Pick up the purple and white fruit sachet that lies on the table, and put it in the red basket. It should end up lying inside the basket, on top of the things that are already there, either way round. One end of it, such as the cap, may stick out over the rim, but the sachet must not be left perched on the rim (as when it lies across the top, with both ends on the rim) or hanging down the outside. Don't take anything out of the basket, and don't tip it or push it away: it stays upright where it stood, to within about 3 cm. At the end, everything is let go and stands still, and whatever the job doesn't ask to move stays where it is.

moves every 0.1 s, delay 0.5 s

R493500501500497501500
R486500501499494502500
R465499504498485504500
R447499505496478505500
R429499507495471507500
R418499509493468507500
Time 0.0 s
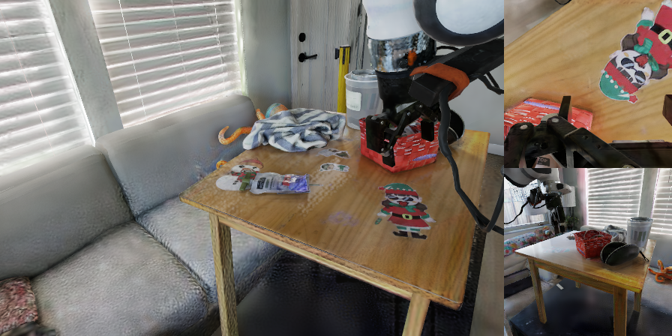C528 R566568378525596511414527457087e641468301

R413501510491466507500
R410503510490465506500
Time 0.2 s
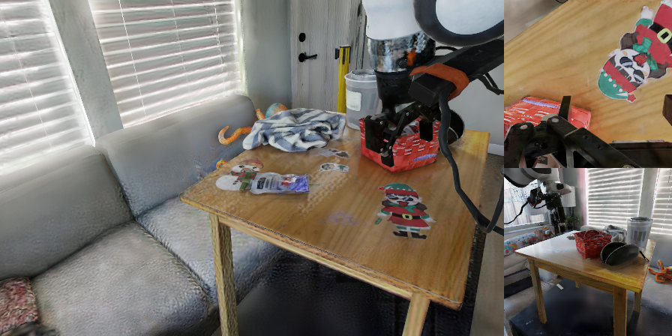C528 R564568378524596512415527455087e641468301

R409505510489465506500
R408507510488465505500
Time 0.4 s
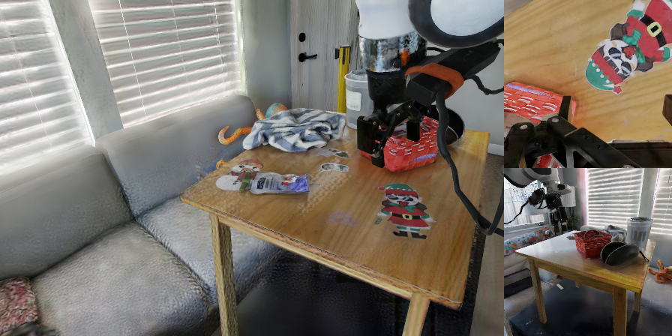C528 R556568378518597514421523443087e638468304

R416510509488466505500
R424512508488468504500
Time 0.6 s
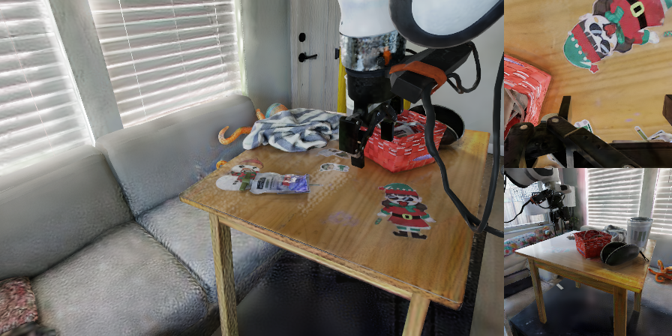C528 R548568379514598514429520433087e635467308

R443513506490475503500
R458512505492481503500
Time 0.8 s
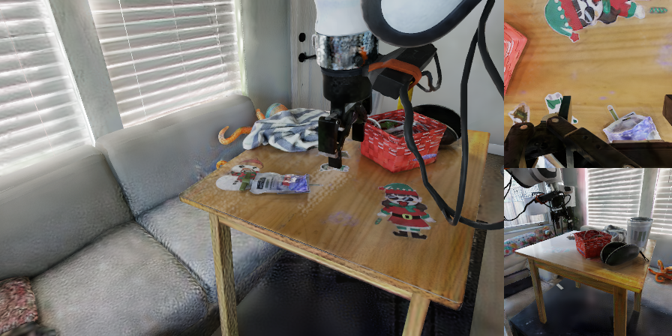C528 R533568381508599512444515418087e629468316

R473506502495488502500
R483500500497493502500
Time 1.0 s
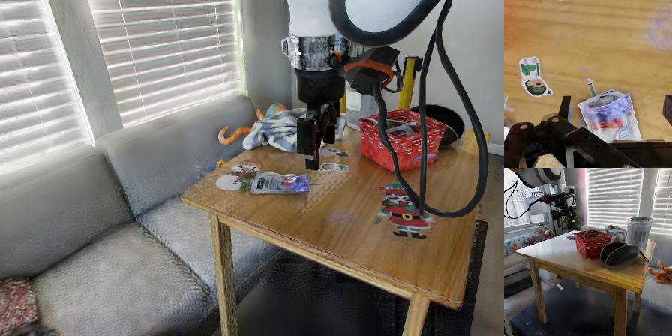C528 R525569382505599510455511411087e624469321

R488496499498496502500
R491494498498498501500
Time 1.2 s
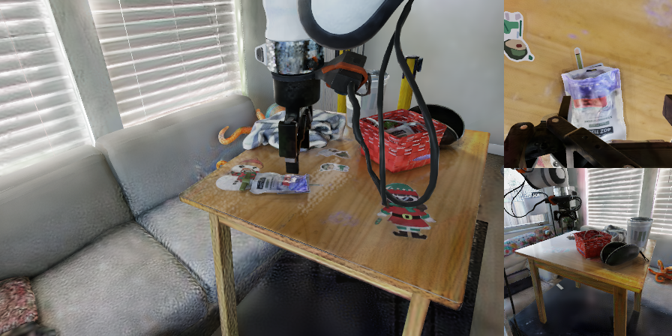C528 R516572383503600505469506405087e618471328

R492494498
R492495498
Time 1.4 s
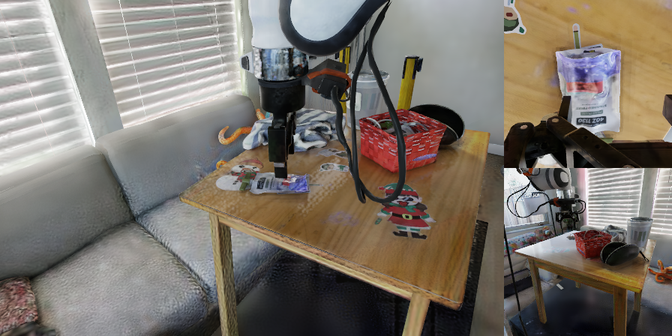C528 R510575384502600502479502402087e613474333

R494496498
R497498499
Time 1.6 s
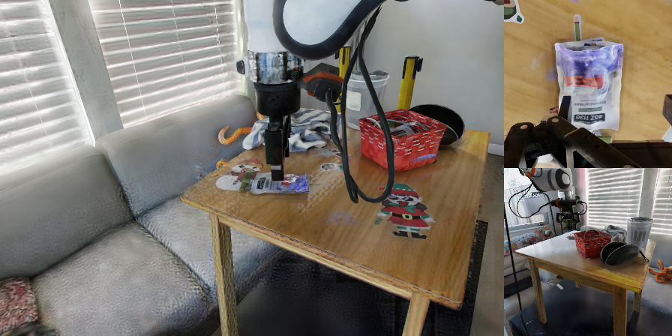C528 R509575384501600501481502402087e612474333

hold
hold
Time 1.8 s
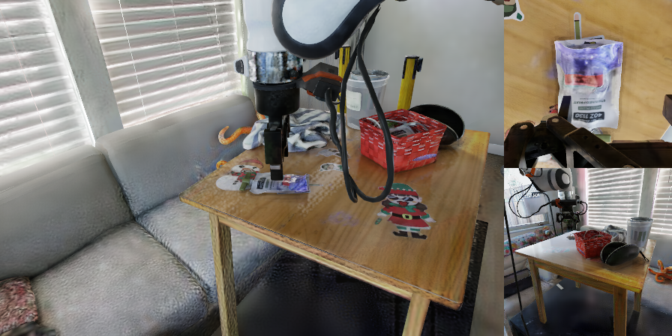C528 R509575384501600501481501402087e612475334

hold
hold
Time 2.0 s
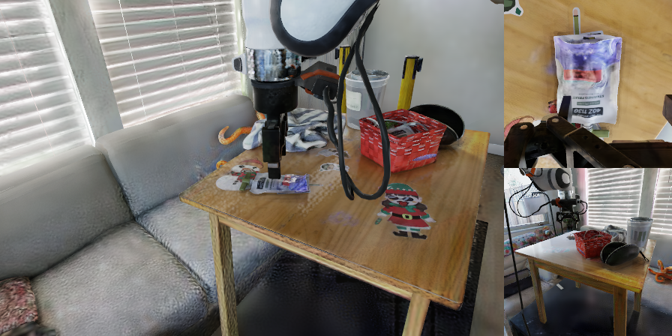C528 R507574384500600501482501402087e612475334

hold
hold
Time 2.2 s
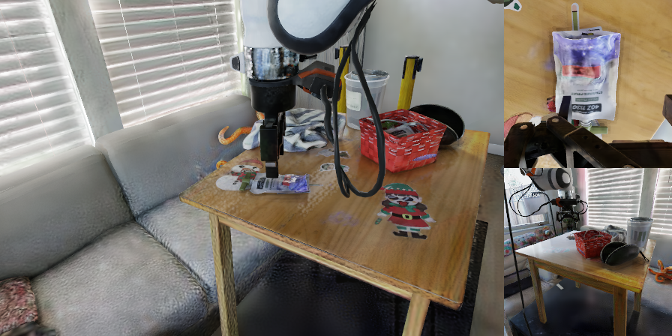C528 R507574384500600500482500402087e612475334

R503506507
R505513514501502500500
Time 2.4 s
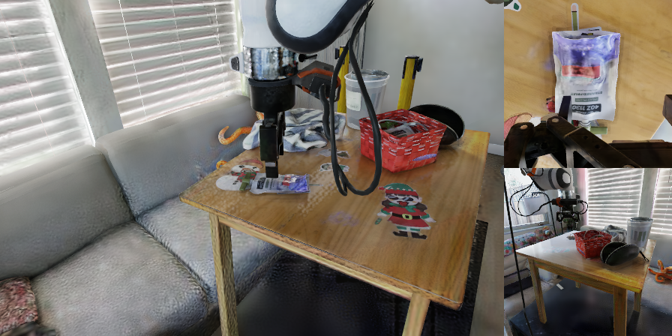C528 R507574384500600500482500402087e611475334

R507520519
R507524523
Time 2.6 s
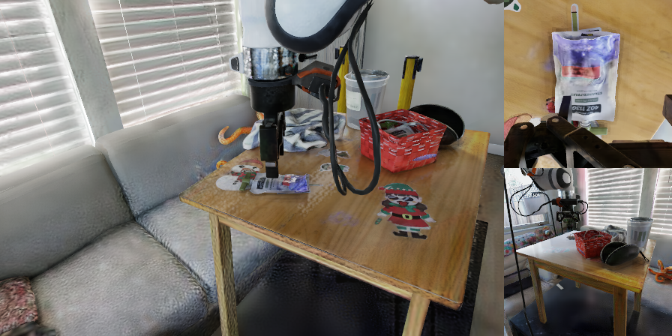C528 R507574384501600499482499402087e611475335

R506525523502502502500
R503519518502501502500
R502517513503501502500
R501515509503500502500
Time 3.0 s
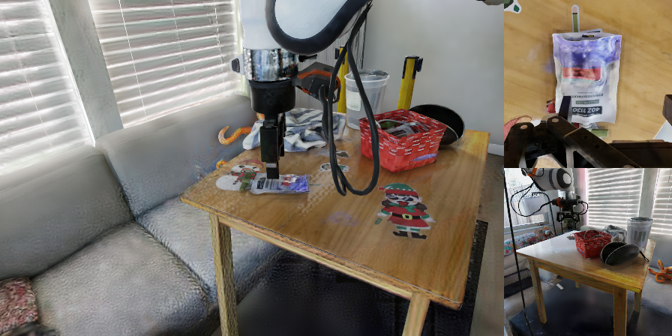C528 R508576385502600499481499402087e611476336

R500514507504500502500
R501514507504500502500
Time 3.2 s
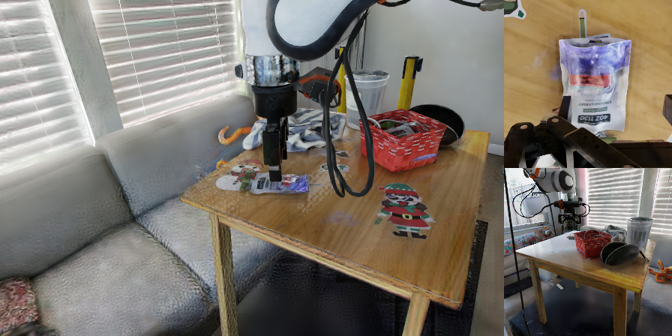C528 R509579387502600497480498402087e610476337

R502513507504500502500
R503513507504500502500
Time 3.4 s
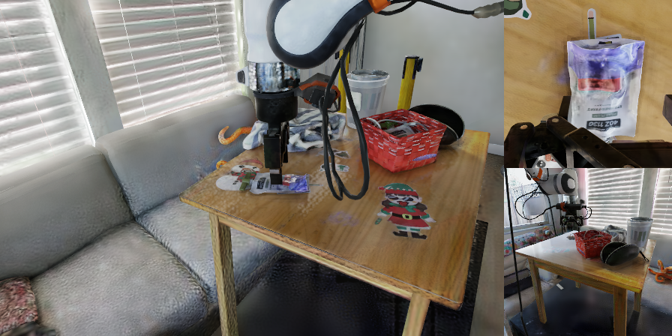C528 R509582389502600497479497402087e609477338

R503513507504500501500
R503513507504500501500
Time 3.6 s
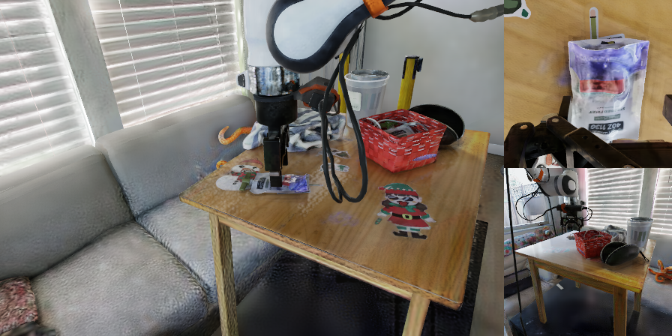C528 R509583389502600496479497402087e609478339

R503511507505500501500
R503508507505500502500
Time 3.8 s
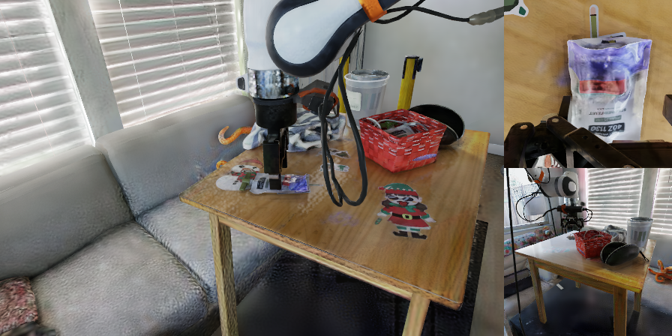C528 R508584389501600496479497402087e608478340

R503506507505500502500
R503504507505500502500
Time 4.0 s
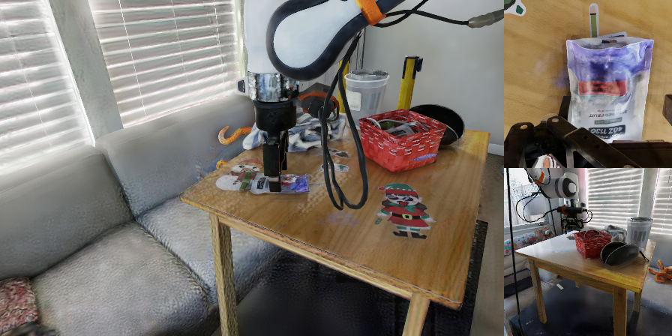C528 R508586389501600496479496402087e608478340

R504504507504500501500
R504504507504500501500
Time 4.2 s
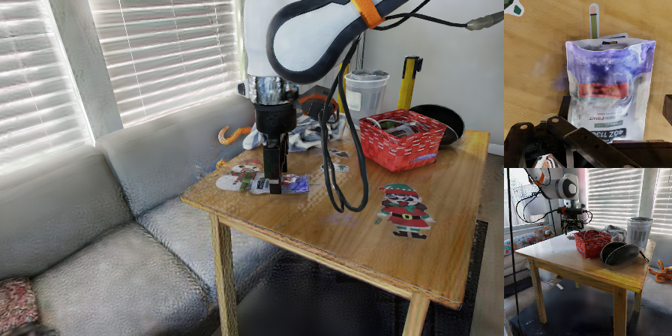C528 R508587389502600496479496402087e608478340

R504503505504501501500
R503501503503501501500
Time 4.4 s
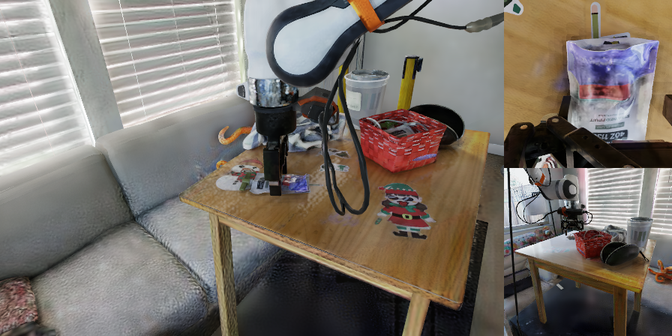C528 R508587389501600496480496402087e608479340

R503499501
R503497499
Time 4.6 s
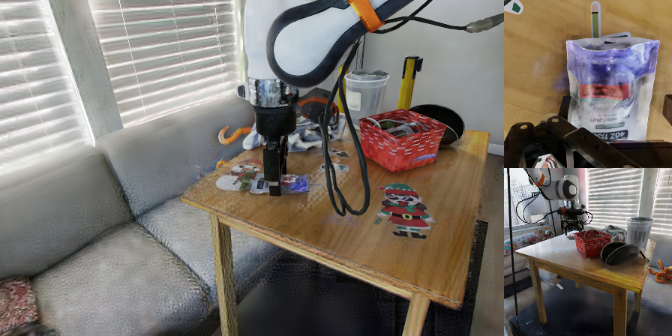C528 R508588389501600497480497402087e608479340

R503496499
R502496499
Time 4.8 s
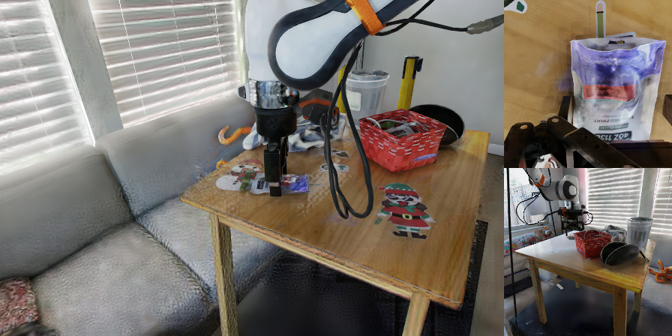C528 R508589390501600498480498402087e608479341

R501498500
hold
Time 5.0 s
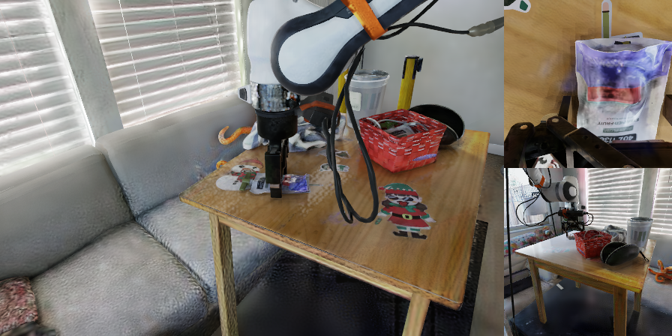C528 R509589391500600499480499402087e608479340

hold
hold
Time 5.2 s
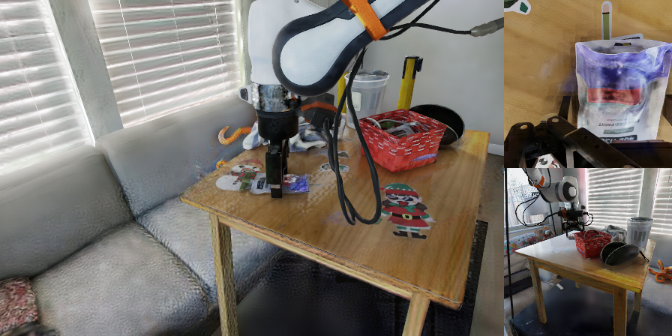C528 R509589391500600500480500402087e608478340

hold
hold
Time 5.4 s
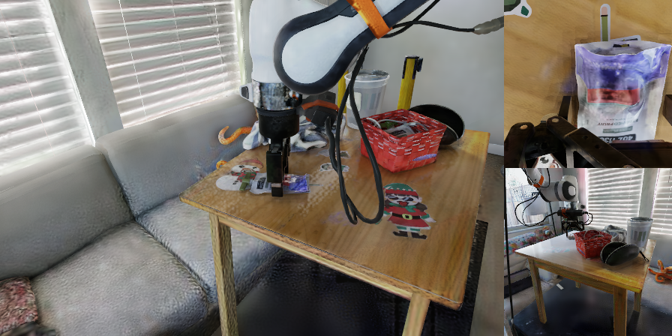C528 R509588390500600500479500402087e609478340

hold
hold
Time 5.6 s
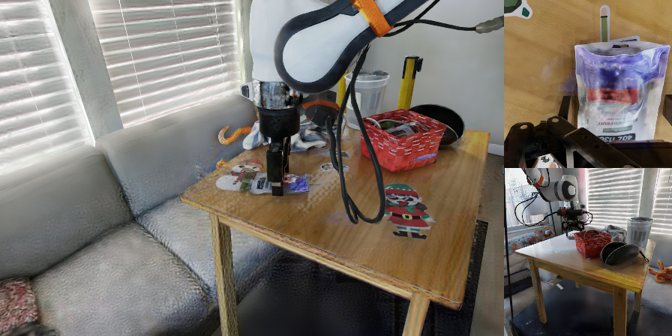C528 R510588390500600500479500402087e609478339

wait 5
R499501500499500500460
R499501500499500500460
R499501500500500500460
R498500500500500500460
R498501499500500500460
R498501499499500500460
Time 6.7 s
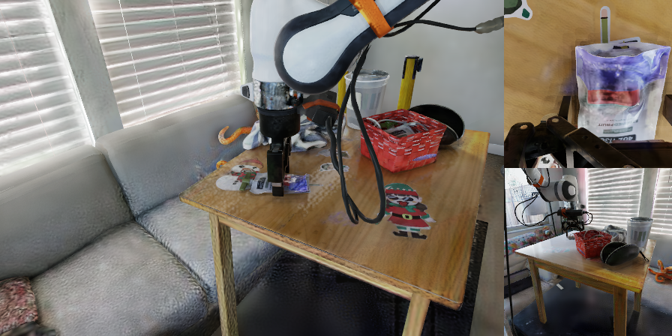C528 R510588390500600500479500402084e609478339

R498501499499500500460
R499501499499500500460
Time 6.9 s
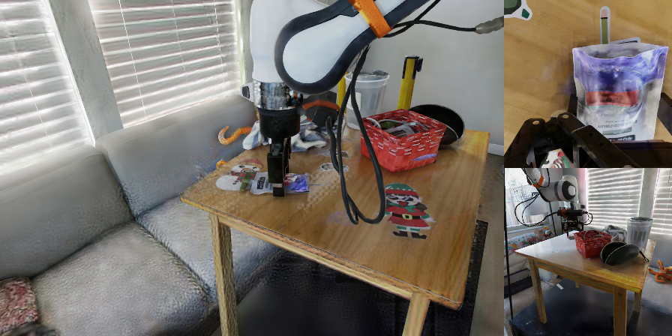C528 R510588391500600500479500402072e609478339

hold
hold
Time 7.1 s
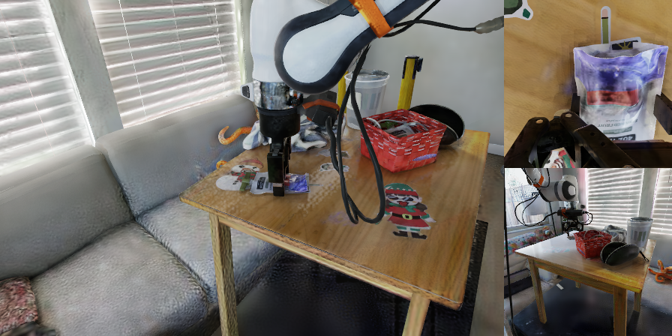C528 R510588391500600500479500402070e609478339

hold
hold
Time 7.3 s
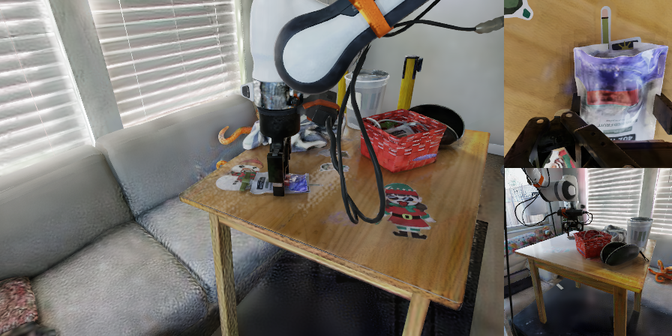C528 R510588391500600500479500402070e609478339

R499493499
R500486500
R510468503500501500490
R520450506499502500490
R539437510500509502490
R553431513500514505490
R567436515501521507490
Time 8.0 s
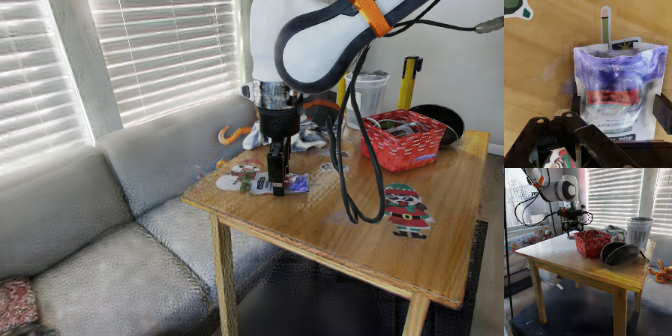C528 R509588391500600500479500402070e609478339

R577445514502526509490
R583455512503530509490
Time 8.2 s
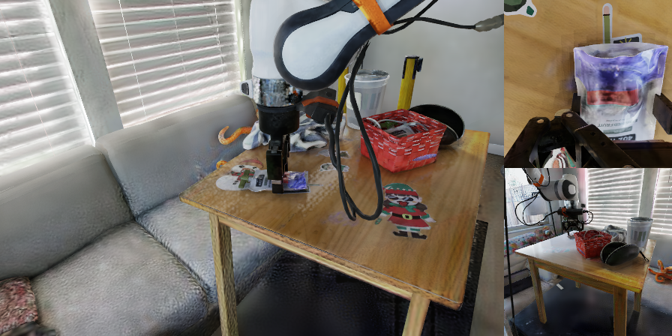C528 R510586392500600501479501402070e610477339

R585462511505532509490
R584469512507533510490
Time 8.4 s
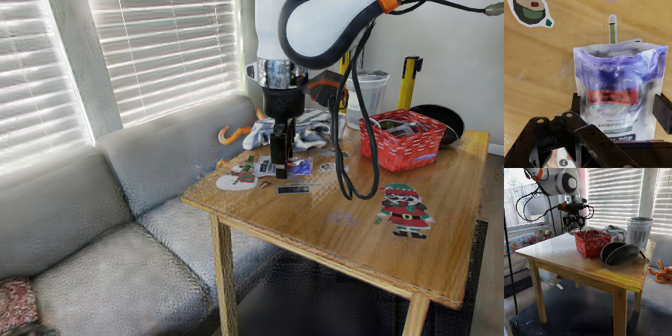C528 R514575396498600502472501404070e615474335

R583474513508533511490
R583481514509533510490
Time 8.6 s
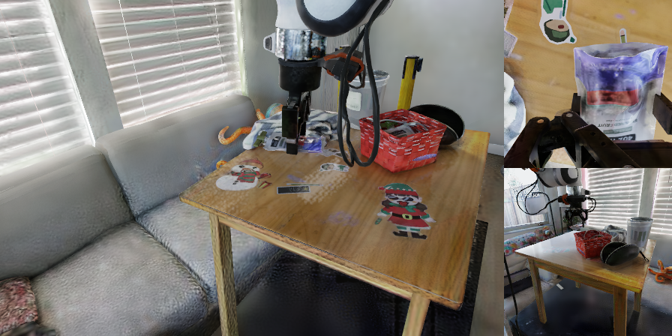C528 R523566400494600504461501408070e621471329

R583485515509534510490
R574494512510532509490
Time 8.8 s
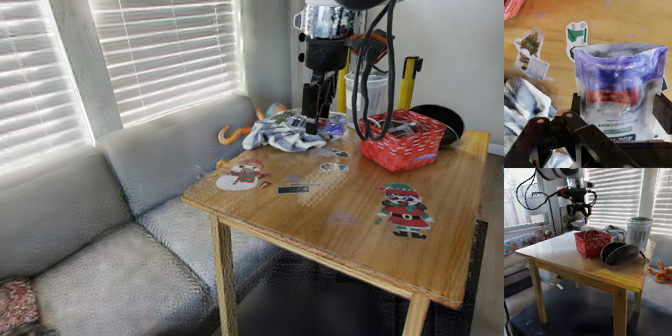C528 R535559404491599506447501415070e628468321

R565501510510530507490
R546509504508523505490
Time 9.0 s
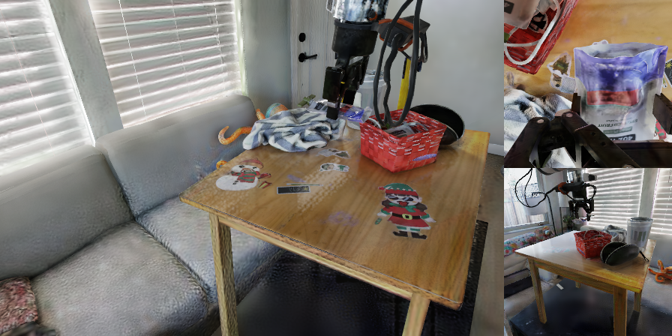C528 R544556407489599510437501423070e633467316

R530513500507517503490
R517510498505511502490
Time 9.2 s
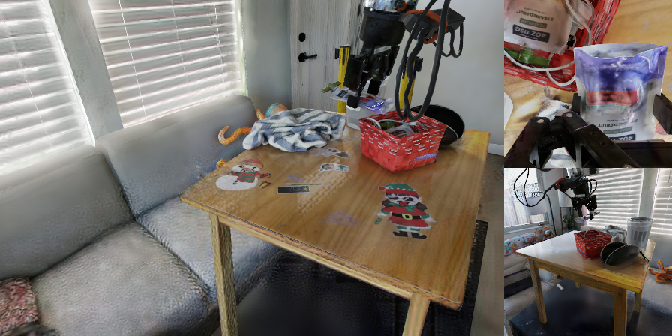C528 R559552412487598518422501438070e639467307

R509506497504506500490
R506502498503503500490
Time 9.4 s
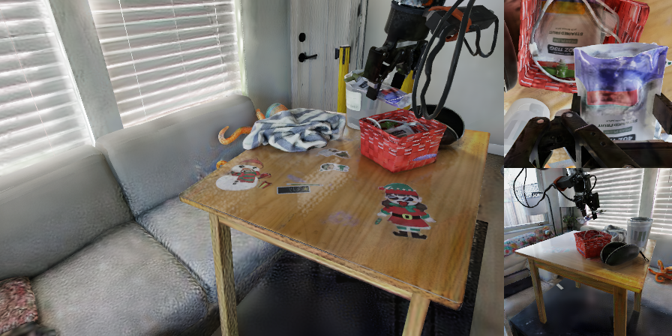C528 R569551415486596524413500451070e642468301

R505499498503502499490
R505499499503501499490
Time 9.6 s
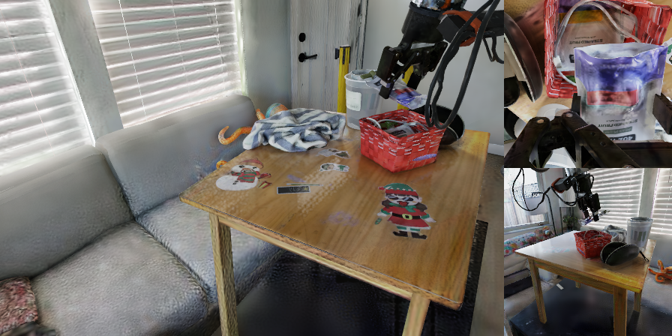C528 R574553416487595528408499460070e643469297

R505499498503501499490
R504500498
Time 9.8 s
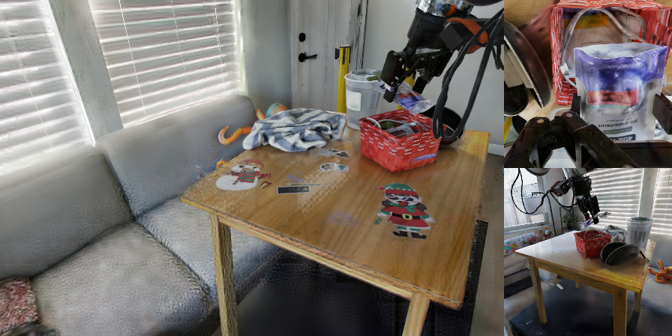C528 R575554415487595529407499463070e644469296

R503500498
R502500499
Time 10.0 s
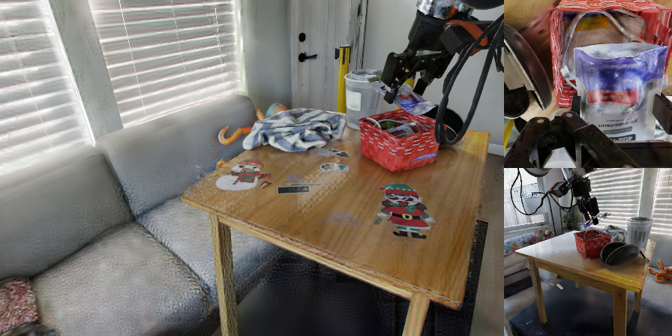C528 R575555415487595529407498464070e644469296

hold
hold
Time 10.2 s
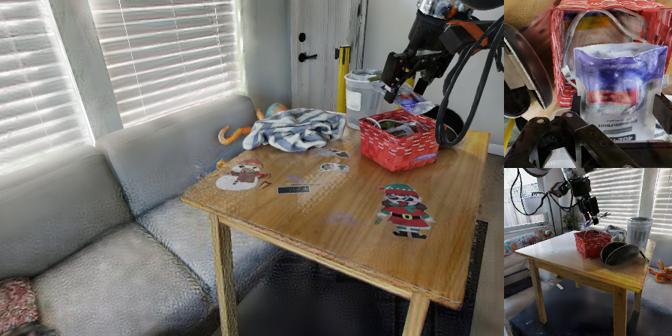C528 R575554416487594531407499464070e644469295

hold
hold
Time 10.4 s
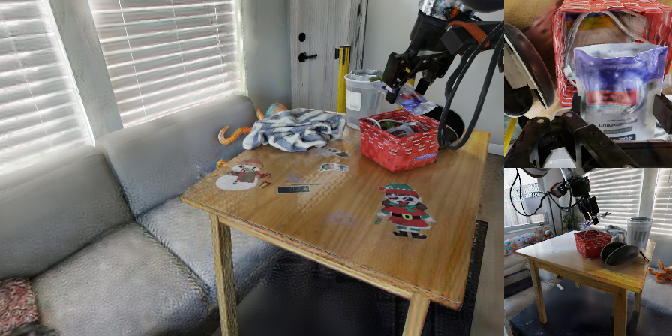C528 R576554415488594531407500464070e643469294

hold
hold
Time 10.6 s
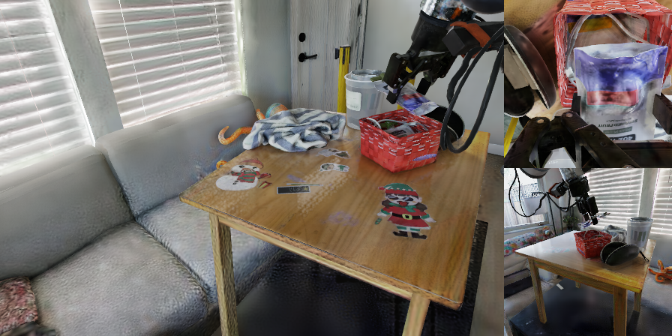C528 R576554415488594532406500465070e644470293

hold
hold
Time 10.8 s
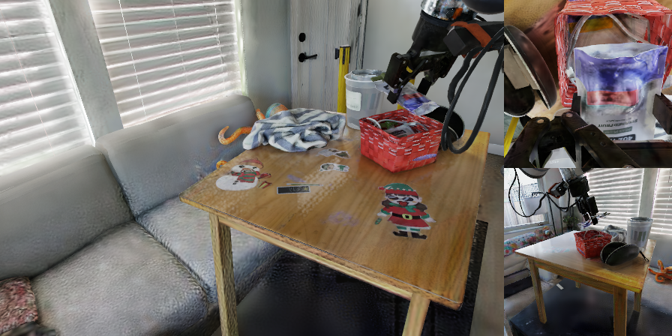C528 R576555415488594532406500465070e644470293

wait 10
R499498500
R498503500
R498509500
R497516499
R497523498
R498527497
R499528496
R500525496
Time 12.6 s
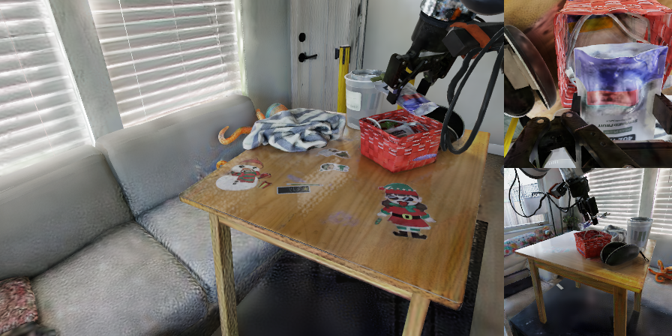C528 R576555415488594532406500465070e643470294

R501521496
R502516496
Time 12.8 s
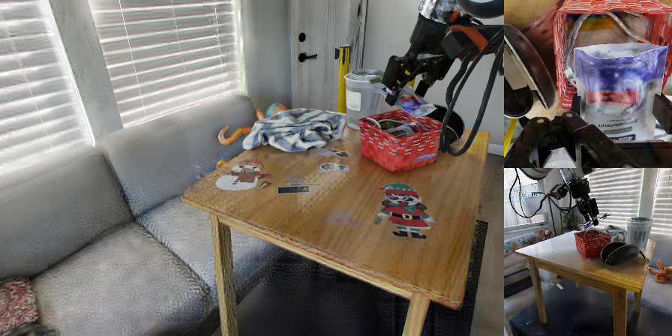C528 R576556416488594532407500464070e643469294

R502514496
R502513496
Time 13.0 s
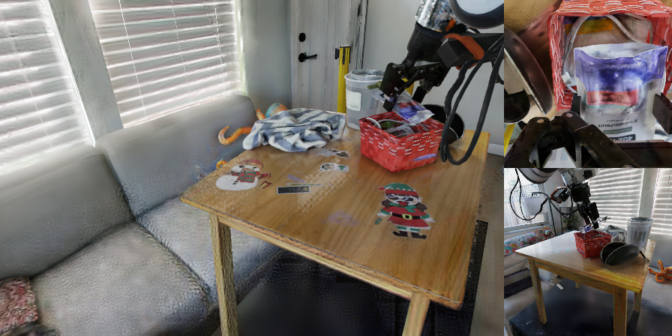C528 R575561416488594532407500464070e642469296

R502513495
R502513495
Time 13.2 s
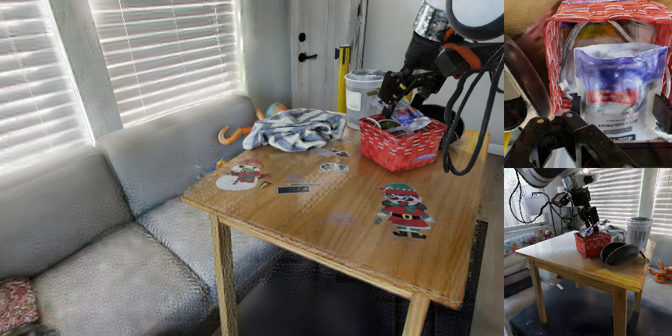C528 R575564416488594532407500464070e641469298

R503511496
R503508496
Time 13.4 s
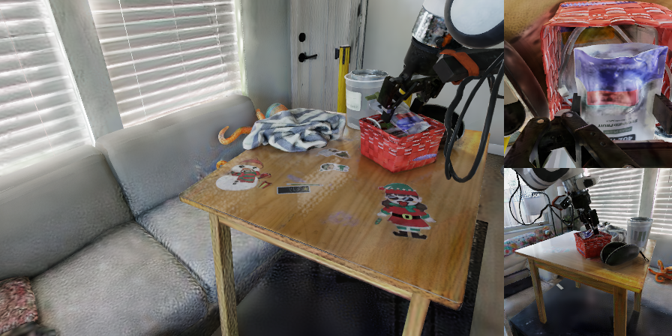C528 R575566416488594531407500464070e641468299

R503506496
R503504496
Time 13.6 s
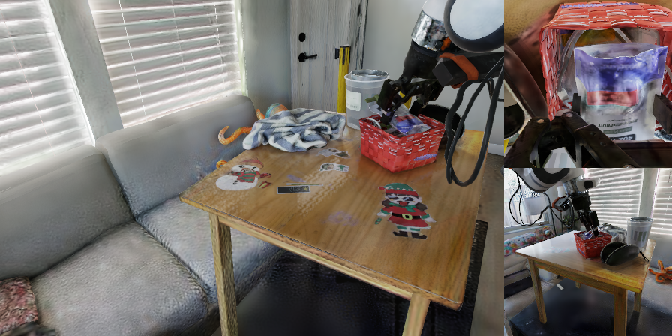C528 R575567416488594532407500464070e641468299

R503503496
R503503496
